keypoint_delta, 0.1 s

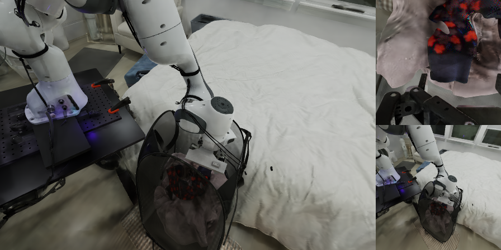R 124 677 397, 0 100 0, -93 0 37, 88. Camera 722, 6 73 68, 100 -8 0

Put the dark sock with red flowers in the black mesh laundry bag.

R500499500499500500499500500
